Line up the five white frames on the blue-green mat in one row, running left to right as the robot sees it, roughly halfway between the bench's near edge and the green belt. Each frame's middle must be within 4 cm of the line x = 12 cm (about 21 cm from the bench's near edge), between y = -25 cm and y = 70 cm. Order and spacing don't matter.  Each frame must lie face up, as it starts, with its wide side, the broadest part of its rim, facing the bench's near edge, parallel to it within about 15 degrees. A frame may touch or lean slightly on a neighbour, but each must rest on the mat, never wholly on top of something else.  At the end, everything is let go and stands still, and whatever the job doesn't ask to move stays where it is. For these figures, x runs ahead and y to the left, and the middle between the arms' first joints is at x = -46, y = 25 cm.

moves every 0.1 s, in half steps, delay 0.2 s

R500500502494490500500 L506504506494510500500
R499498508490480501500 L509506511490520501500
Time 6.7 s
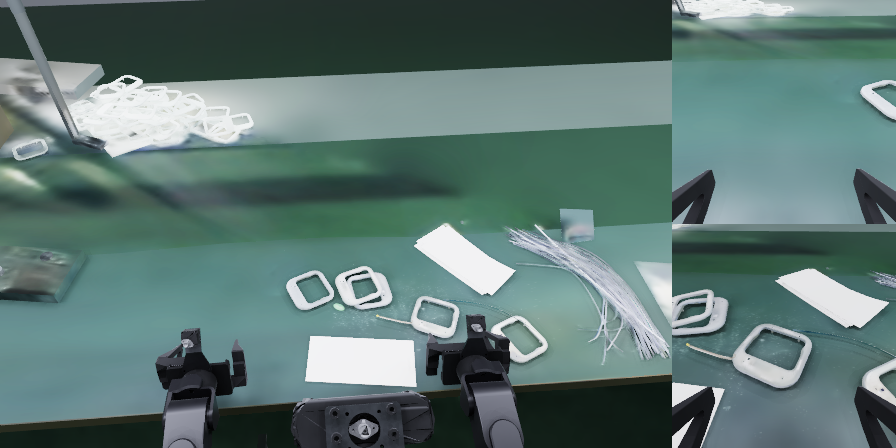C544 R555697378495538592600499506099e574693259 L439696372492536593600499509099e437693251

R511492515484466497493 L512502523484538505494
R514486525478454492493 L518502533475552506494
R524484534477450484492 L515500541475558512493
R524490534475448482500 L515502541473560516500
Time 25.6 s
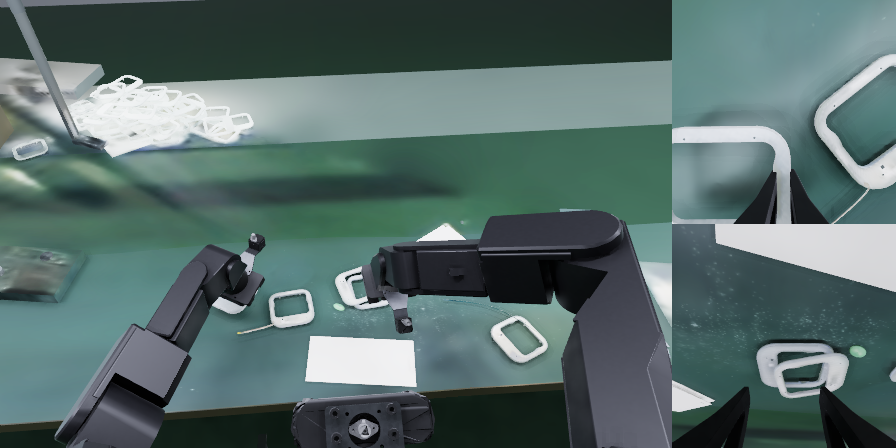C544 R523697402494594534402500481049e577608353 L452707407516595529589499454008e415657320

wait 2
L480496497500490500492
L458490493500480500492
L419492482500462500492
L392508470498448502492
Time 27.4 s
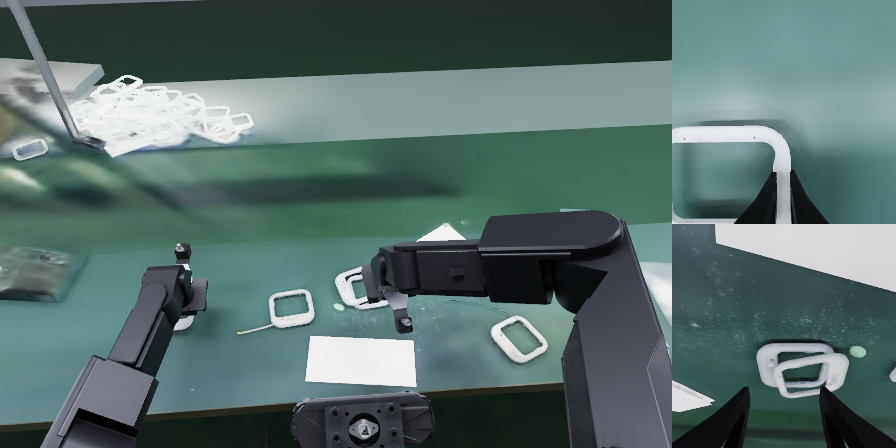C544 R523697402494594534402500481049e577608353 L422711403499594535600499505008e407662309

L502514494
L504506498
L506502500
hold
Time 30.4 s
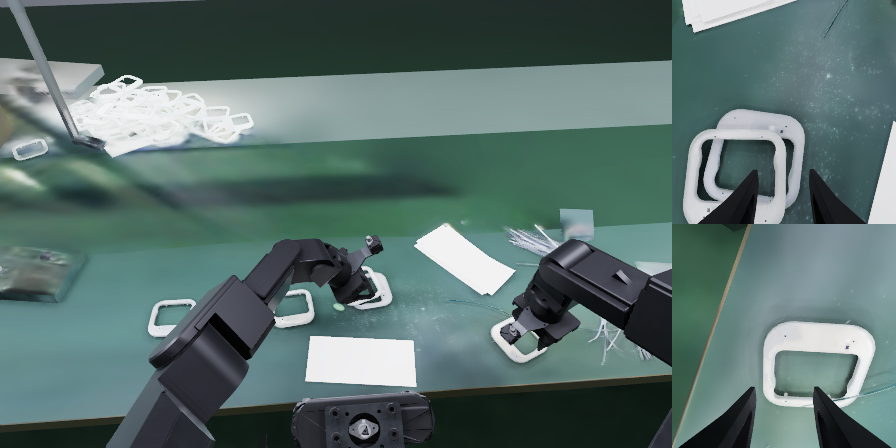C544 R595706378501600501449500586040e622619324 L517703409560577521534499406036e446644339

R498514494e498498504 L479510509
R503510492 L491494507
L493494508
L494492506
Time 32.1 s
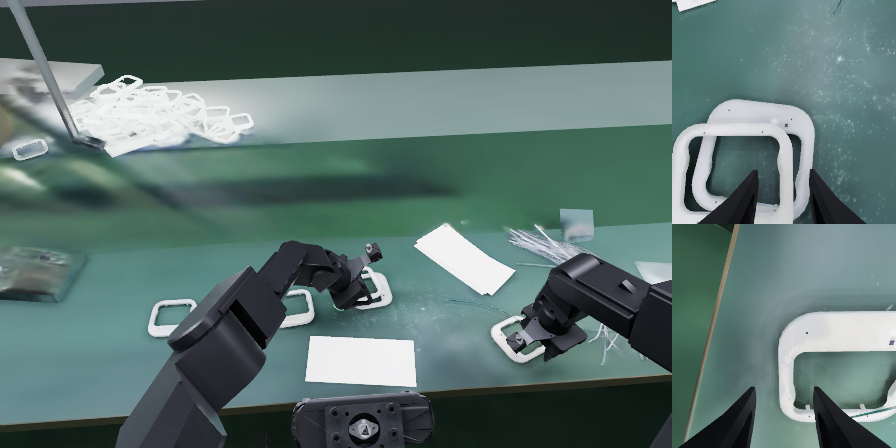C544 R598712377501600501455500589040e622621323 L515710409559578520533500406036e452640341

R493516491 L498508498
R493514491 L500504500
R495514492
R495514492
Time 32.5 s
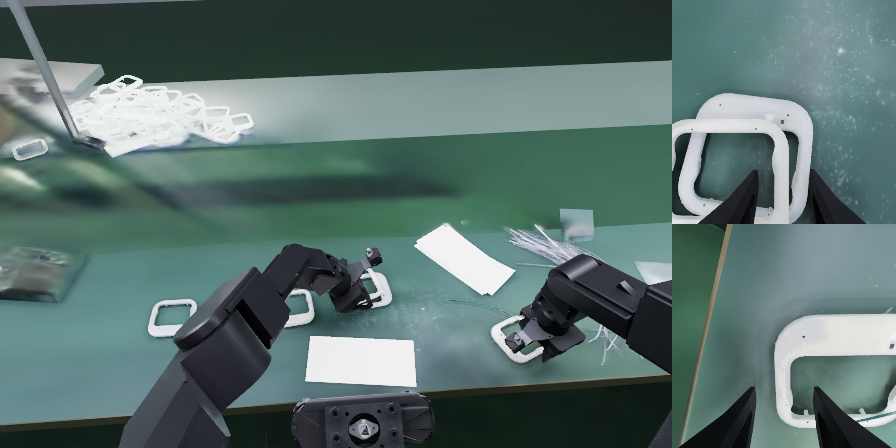C544 R598713377500600501455499589040e622622323 L515712409558579519533499406036e454640342

R496510494 L502502498
R498504496 L502502498
hold
hold
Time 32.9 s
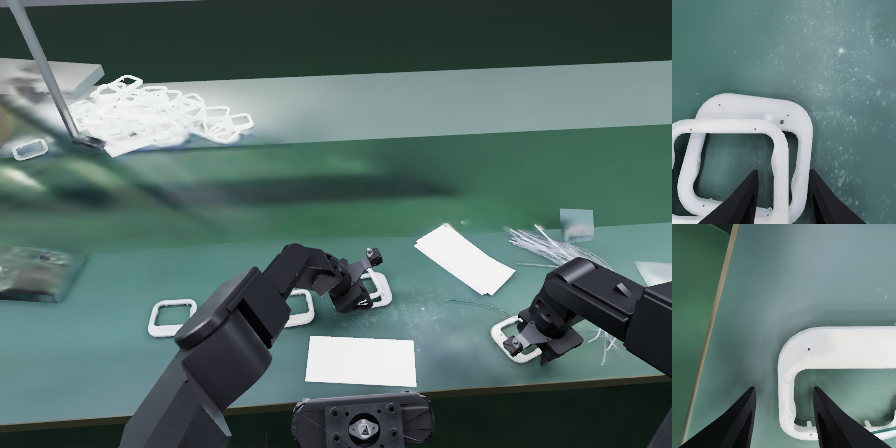C544 R597714376500600500455500589040e622623324 L515712409558579519533499406036e454639342

hold
hold
hold
hold
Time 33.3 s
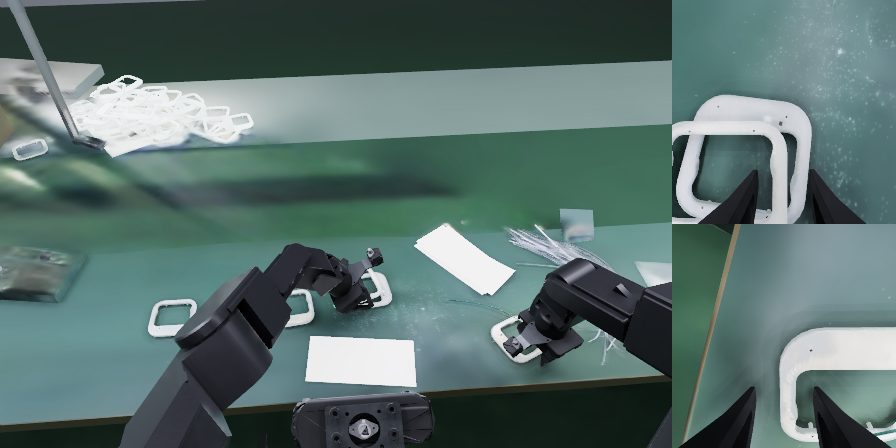C544 R597714376500600500455501589040e622623324 L516712409558579519533499406036e455639342

R500500502500500500460 L500502500500502500463
R500500500500500500460 L500502500500502500463
R500500500500500500474 L498502502500500502477e500498500
R498500500500500502492 L496498502500498500491
R498484500500500502492 L498482502500498496491
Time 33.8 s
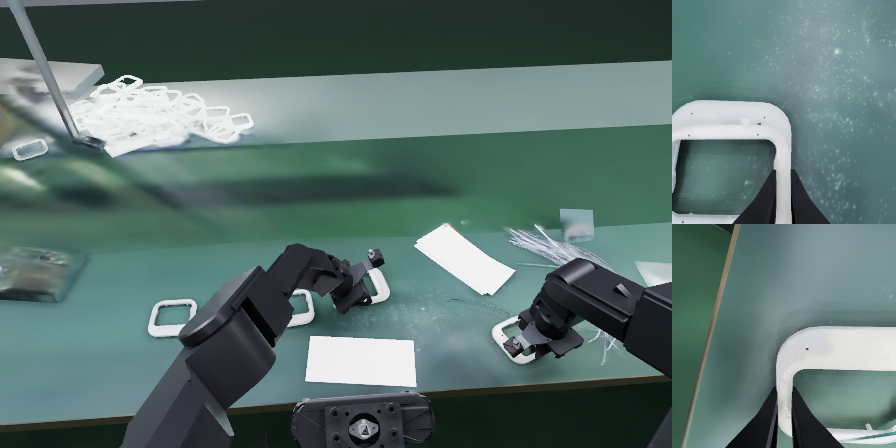C544 R598714376501600500455501589009e622623324 L516712409558579519531499405009e455639342

R500468500500500500492 L502464500502500494491e460512493
R502458502 L500460500
R499450512 L498466496504506504491
R507454517506504502492 L506478496
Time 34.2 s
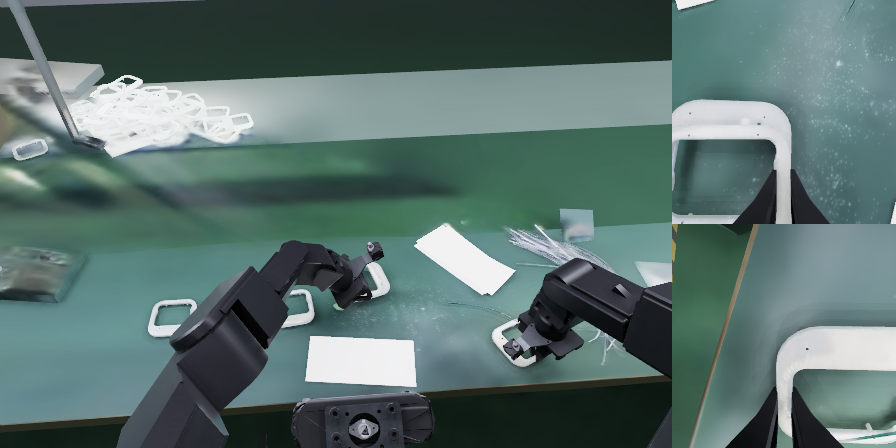C544 R597714374502600497453503588009e622623324 L516708410559579519534498406009e452640341

R507464513506504502492e508468499 L510482497502502496491
R508478507e506474500 L504490498
R514482507 L502492500
R514488503
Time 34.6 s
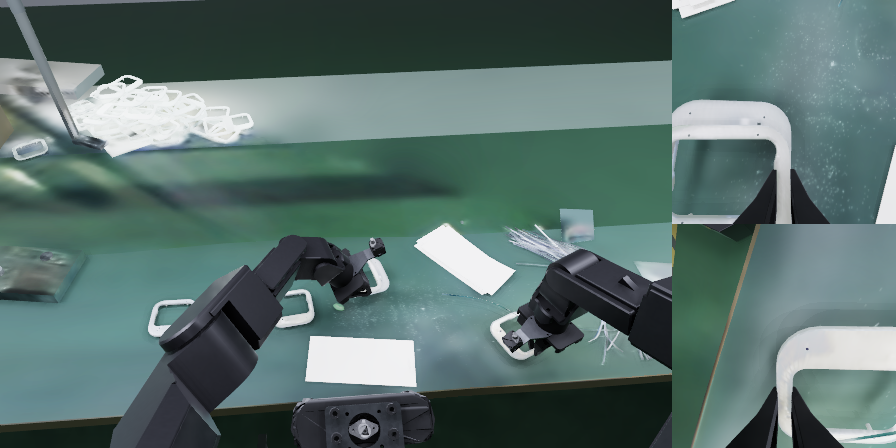C544 R595709375499600498454501589009e623620323 L516705409556580519532500405009e449640341

R514490503
R514490503
R514490503
R512490503
R506492502
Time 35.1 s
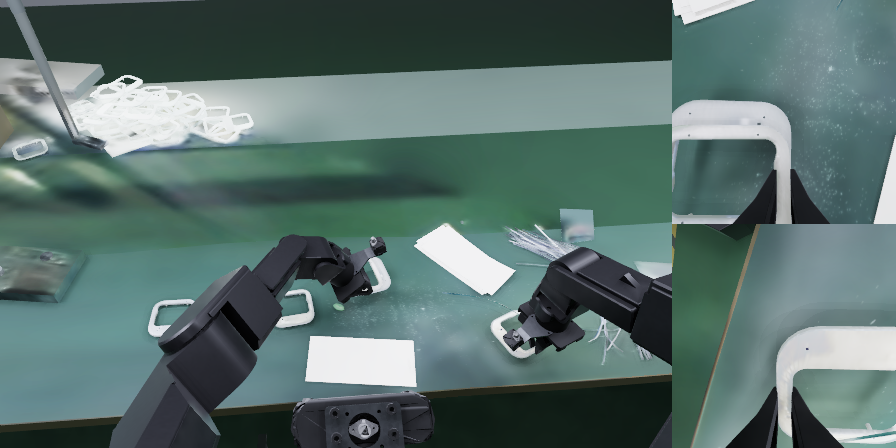C544 R596708375500600499454501589009e623618324 L516704409557580519532500405009e449640341

hold
hold
hold
hold
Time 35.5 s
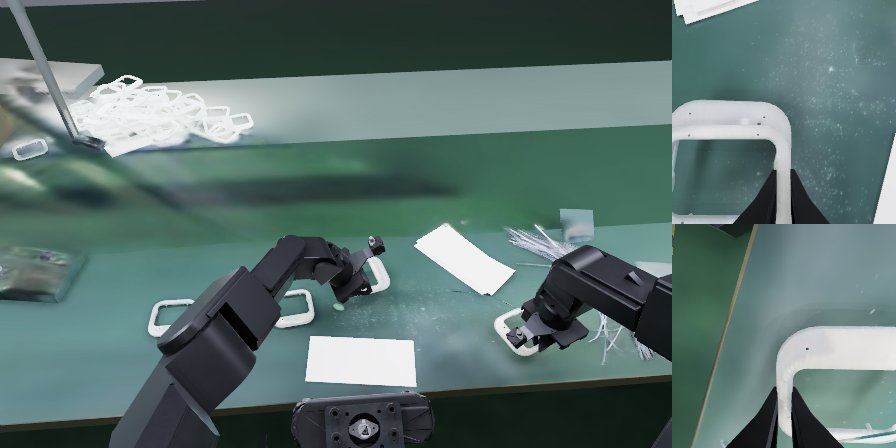C544 R597707375500600499455501589009e623617323 L516704409558579519533499405009e448641341

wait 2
R493496508500492500492 L488500499500494502491
R487492515500486500492 L476498498500486502491
R467492536500470500492 L440500496496468504491
R448496548500456500492 L414496494493452508491
R423500563498444500492 L397490489493442508491
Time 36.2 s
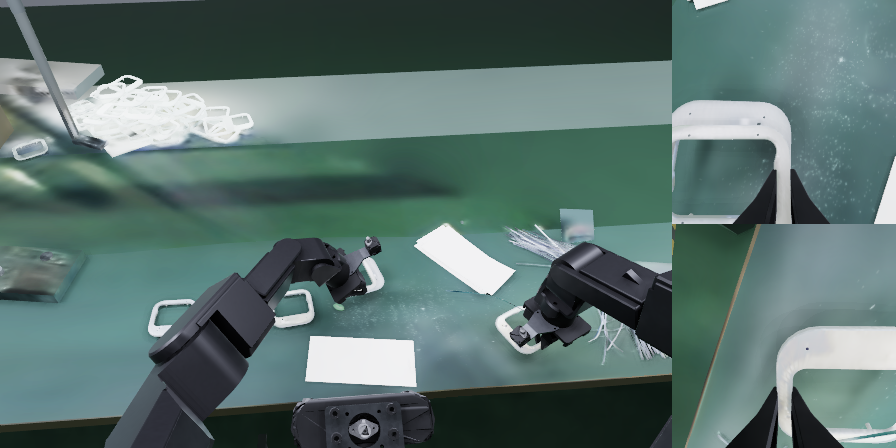C544 R598706377501600499449501586009e622615325 L511705410552582524541500409009e443645338

R425504571500438500492 L395484487493438508491
R435504576500438498492 L397478487494436506491
R441504574500438496492 L394480491492434505491
R438504578500438496492 L388486492490434505491
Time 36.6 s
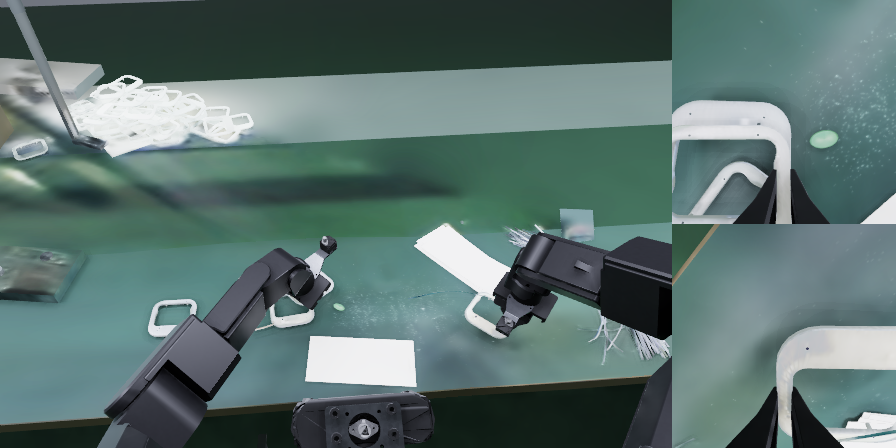C544 R585705389498600500418499558009e610610337 L487706408530589536578500437009e429658326

R436502580500438496492 L384492494486434503491
R444512576502446496492 L388506492486438503491
R453522571504452496492 L394520495486442501491
R475536548502470496492 L428536493488460499491
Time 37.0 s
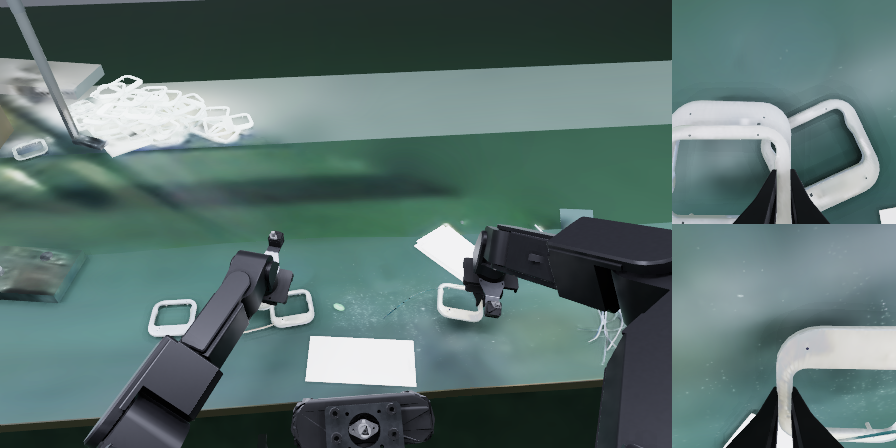C544 R572706403498600498401498514009e594610347 L463705406507593536598499481009e423663320

R488554521498488496492e453560509 L450548494490474501491
R500554500496496496492e478556500 L474550492492488501491
R490542495 L490542493494494500491
R484518501 L498526494
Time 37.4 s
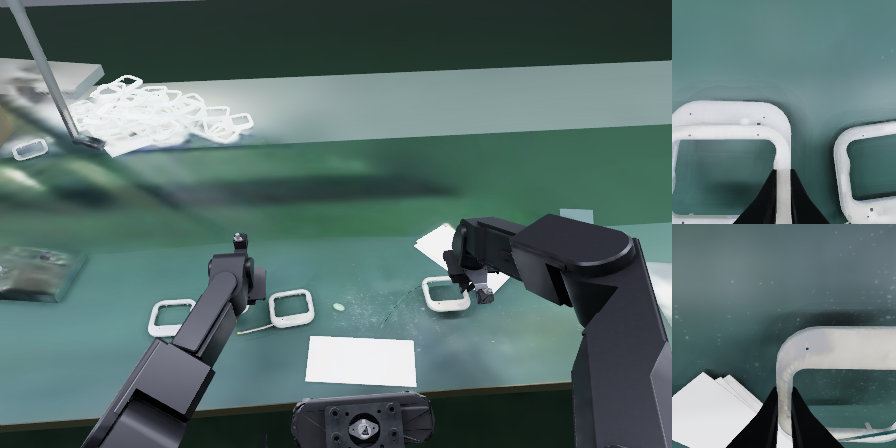C544 R568710412501600500400502493009e582615351 L450708406499594533600499506009e422663318

R480510503 L501524490494498500491
R480510501 L503524490492498499491
R482510499 L503524490492498499491
R482510499 L503524490492498499491
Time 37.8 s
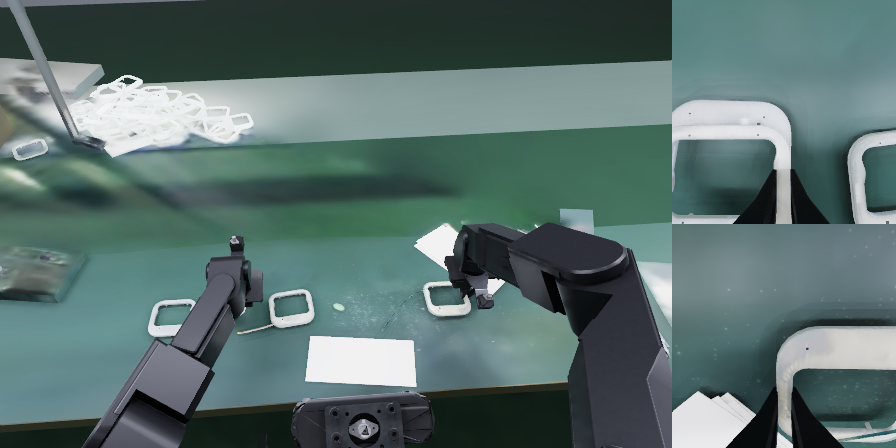C544 R569713412501600500400501494009e582618351 L449710407498594534600499507009e422664318

R482510497 L503524490492498499491
R484510497 L503522490494498500491
R492508495 L503522490494500500491
L503522490494500500491
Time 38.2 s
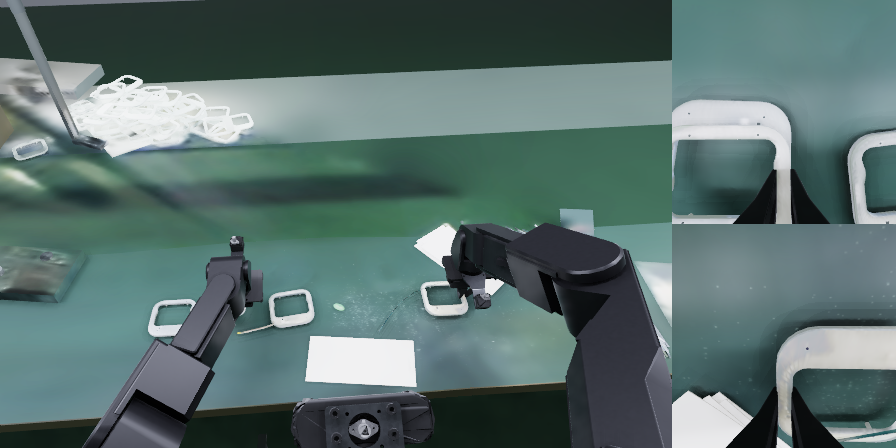C544 R567713412500600500400500494009e581619351 L449710407498594534600499507009e422664318

L503522490494498500491
L501522490494498502491
R502498500500500500514 L503522492506500502491
R502496500500500500510 L501520492520500501491
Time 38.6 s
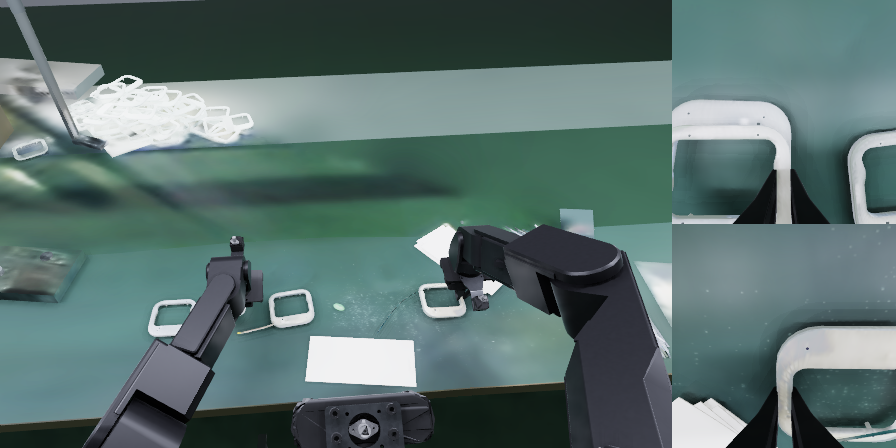C544 R566714412500600499400500493009e581619351 L449710407498594534600499507009e422664318

R502478500500500500527 L503518488526500502491
R500460500500500500519 L507512486530502502491
R499438492502498502512 L503506488522502502491
R509420489 L501502490516502501491
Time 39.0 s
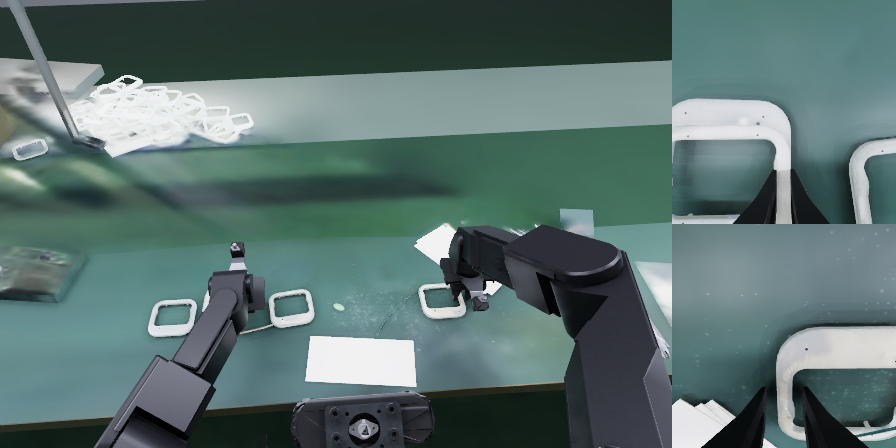C544 R566714411500600498400500494030e582618351 L449712408497587548600499508009e422668313

R512422467502500502513 L498498496508500501491
R506432448500498502513 L496500494
R496458448498494502508 L496498498500500500514
R495478458 L496496498500500500509
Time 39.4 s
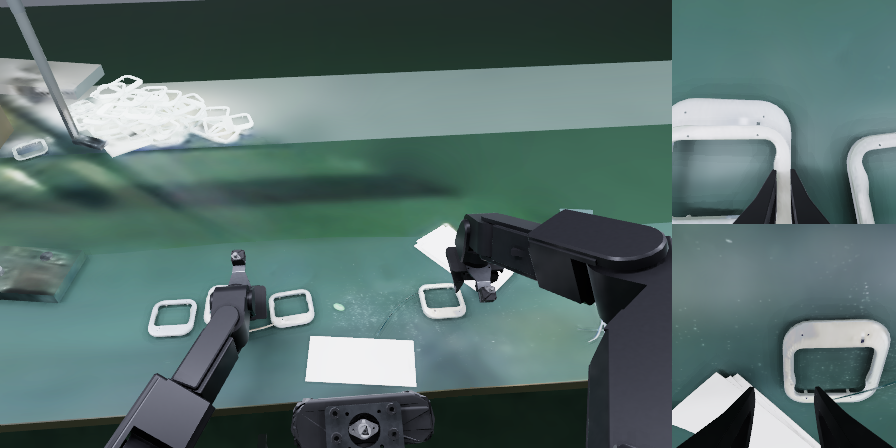C544 R567702407501600500400501496045e590609348 L450713407497583556600499507009e421672309

R500494474e525498488 L496494500500500500514
R507496486e519500489 L496486506498500500505
R508494499 L495482508494500500500
R509502493 L495480512490500499500
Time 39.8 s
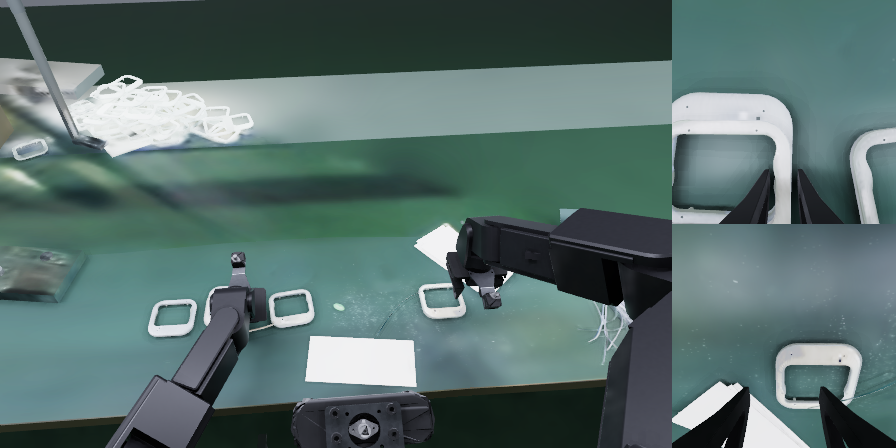C544 R566698401501600500400501492049e596605346 L450714405497584555600499507021e421672309

R509502493 L497480516494500500500
R509502493 L497482518496500502500
R508502495 L501488512
R502502496 L501492510
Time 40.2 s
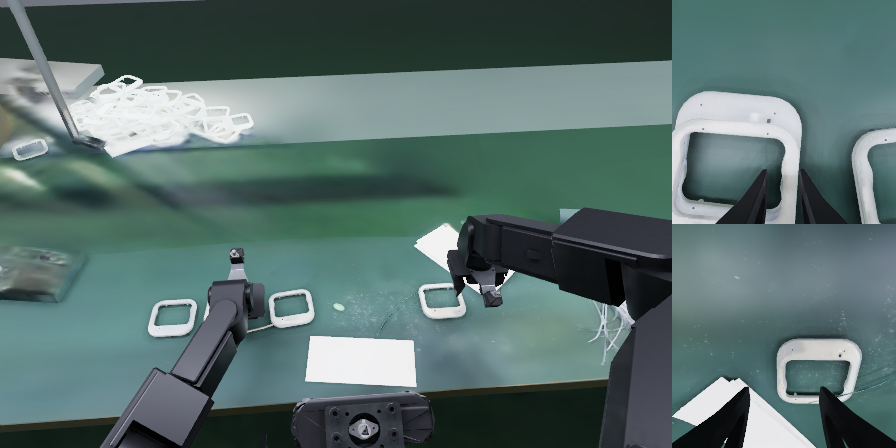C544 R566697401500600500400500493049e597605345 L449712406496587550600500508022e421670311

L505492508
L505492508
L505492508
L506492506
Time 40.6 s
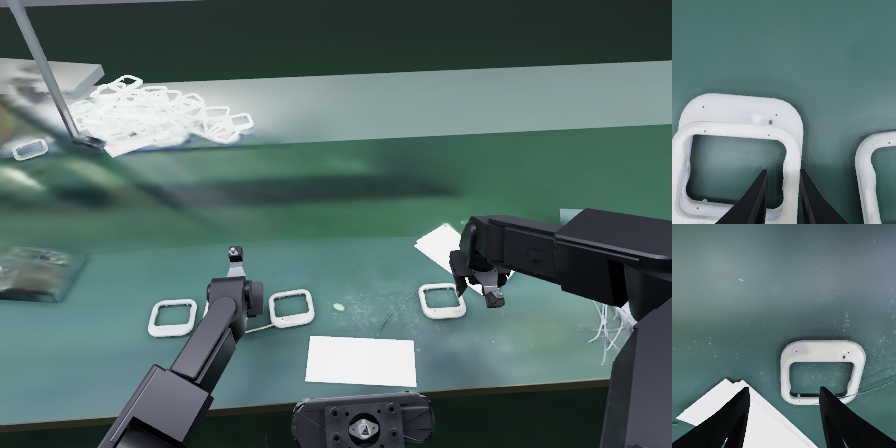C544 R567697401500600500400500493049e598605345 L449712406496587549600500508022e421669311

L504496504
hold
hold
hold
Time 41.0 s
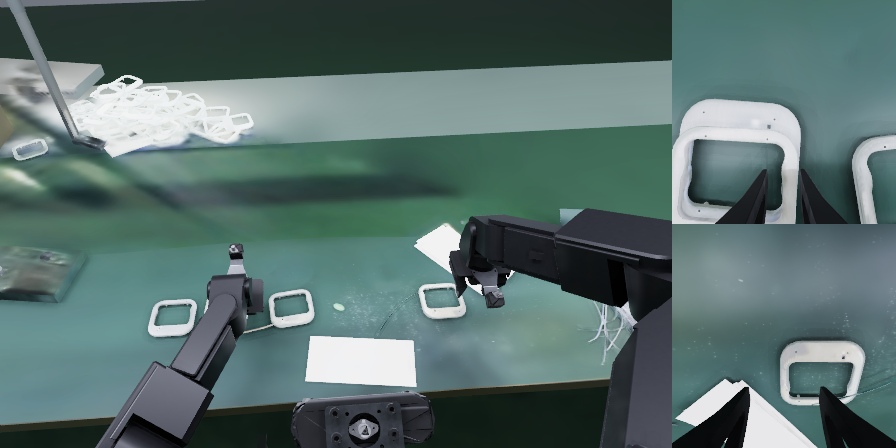C544 R567697401500600500400500493049e598605345 L449711407496587549600500508022e421669312

hold
L500500500500502498496
L498500500500504498500
L494500500502504500492
L490500499500504500495
L490500497
L490500497
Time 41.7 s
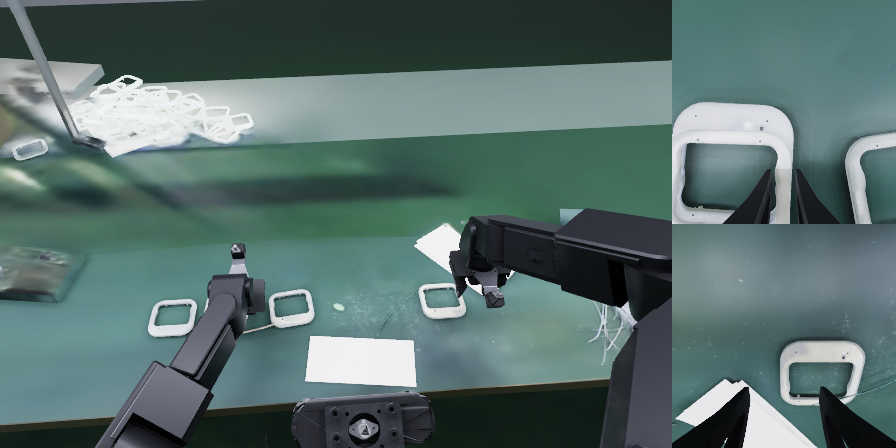C544 R567697401500600500400500493049e598605345 L450711407498587549600499505015e421669312

L494500500
L494502500
L494504500
L496506500
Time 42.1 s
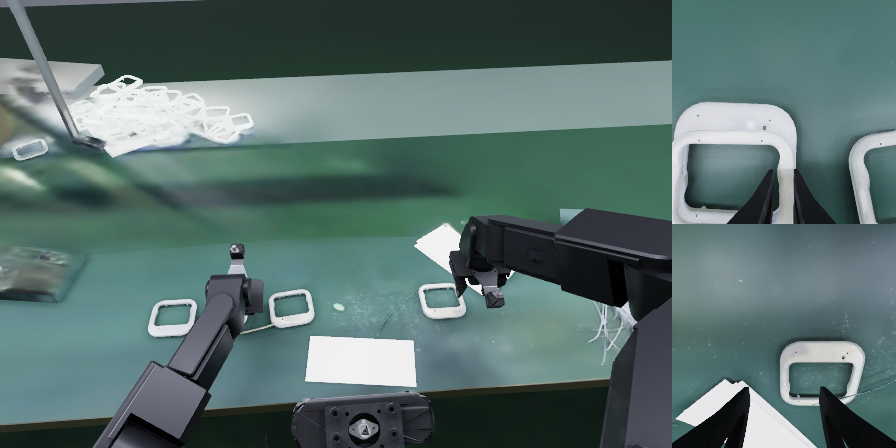C544 R567697401500600500400500493049e598605345 L449711407499587549600499504014e420669312

L496506498
L496506498
L496504498
L498504498
